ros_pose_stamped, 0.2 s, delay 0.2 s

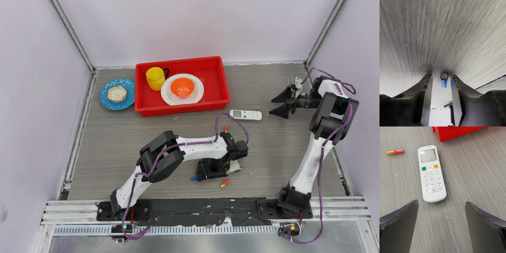R 419 -322 86, 26 93 -26, 95 -29 -6, 65. L 134 4 11, -6 23 -97, -97 -24 0, 27. Camera -176 18 947, 50 3 -86, -1 -100 -4
right_pose: {position: {x: 0.4194, y: -0.3216, z: 0.0864}, orientation: {x: -0.650, y: -0.457, z: -0.472, w: 0.382}}
right_gripper: {position: 0.0650}
left_pose: {position: {x: 0.1343, y: 0.0040, z: 0.0113}, orientation: {x: -0.781, y: 0.614, z: 0.092, w: 0.072}}
left_gripper: {position: 0.0271}

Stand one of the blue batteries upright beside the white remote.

right_pose: {position: {x: 0.4264, y: -0.3292, z: 0.1170}, orientation: {x: -0.643, y: -0.458, z: -0.498, w: 0.360}}
right_gripper: {position: 0.0655}
left_pose: {position: {x: 0.1288, y: 0.0131, z: 0.0074}, orientation: {x: -0.781, y: 0.609, z: 0.109, w: 0.084}}
left_gripper: {position: 0.0000}
